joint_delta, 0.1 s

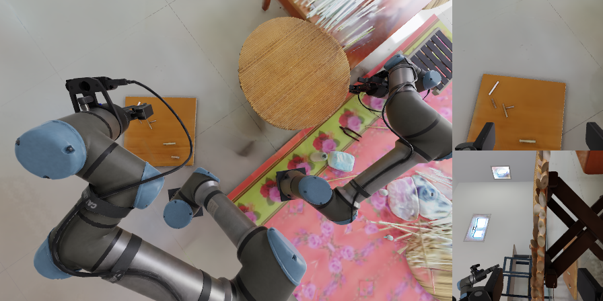R joints -136 -149 -58 -160 152 -97, 474 -636 256, 33 94 5, 2 4 -100, 73. L joints -47 -53 -111 -85 71 40, 375 337 553, 50 -1 -87, -2 -100 0, 88. Camera 177 122 1081, 6 -8 -99, -15 -99 7

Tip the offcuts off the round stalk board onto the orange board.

R470463575469471507514
